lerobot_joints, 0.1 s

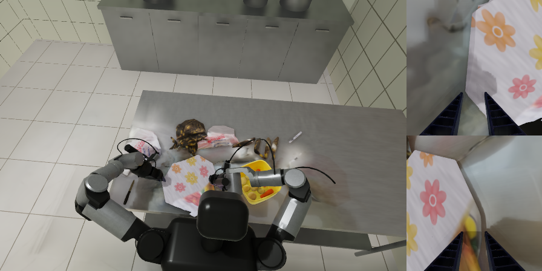R joints 73 -166 -83 -121 -67 51 24, 381 -17 25, 40 25 -88, -13 -94 -33, 36. L joints 67 129 51 -99 142 46 100, 367 285 27, 12 -43 -89, -18 -89 41, 36. Camera -131 29 1217, 57 3 -82, 9 -100 2
{"right_j1.pos": 72.9, "right_j2.pos": -166.4, "right_j3.pos": -82.9, "right_j4.pos": -120.5, "right_j5.pos": -67.4, "right_j6.pos": 50.7, "right_j7.pos": 24.2, "right_grip.pos": 34, "left_j1.pos": 67.3, "left_j2.pos": 129.2, "left_j3.pos": 51.2, "left_j4.pos": -98.5, "left_j5.pos": 142.3, "left_j6.pos": 46.2, "left_j7.pos": 100.2, "left_grip.pos": 35}

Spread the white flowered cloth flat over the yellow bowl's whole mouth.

{"right_j1.pos": 73.2, "right_j2.pos": -166.5, "right_j3.pos": -82.7, "right_j4.pos": -120.3, "right_j5.pos": -67.5, "right_j6.pos": 50.3, "right_j7.pos": 23.9, "right_grip.pos": 23, "left_j1.pos": 67.6, "left_j2.pos": 129.3, "left_j3.pos": 51.2, "left_j4.pos": -98.7, "left_j5.pos": 142.3, "left_j6.pos": 45.3, "left_j7.pos": 100.3, "left_grip.pos": 23}
